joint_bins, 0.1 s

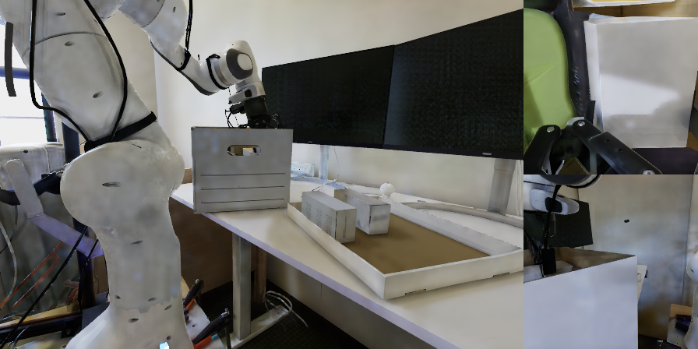R joints -29 -25 61 -123 9 120 143, 445 298 194, 26 -13 -96, 88 -37 29, 82. Camera -53 -432 267, 54 82 -19, 84 -54 1

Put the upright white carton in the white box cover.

125 131 128 144 125 113 129 126
